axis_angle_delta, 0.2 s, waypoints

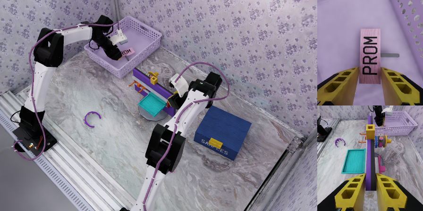R 443 -89 176, -1 78 -62, 100 0 -1, 18. L 547 373 32, 44 -17 -88, -33 -94 2, 41. Camera -68 -481 1057, 42 38 -82, 67 -74 -1

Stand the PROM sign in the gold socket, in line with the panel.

right position: 0.0 0.0 0.0; rotation: 0.51 -0.72 -0.47 0.1; gripper: 1.8
left position: 0.2 0.0 1.9; rotation: 0.12 -0.98 -0.19 2.1; gripper: 3.5
